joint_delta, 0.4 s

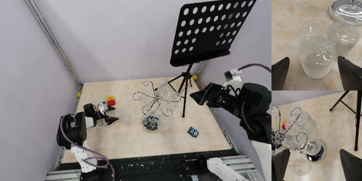R joints 4 51 82 -49 -14 21, 251 -245 402, 91 27 -32, 12 -90 -41, 86. L joints 10 111 44 35 82 31, 368 207 74, 28 -96 -9, -96 -28 3, 86. Camera -60 75 845, 64 -3 -77, -7 -100 -2

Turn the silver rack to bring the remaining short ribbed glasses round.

L504488496504515499501
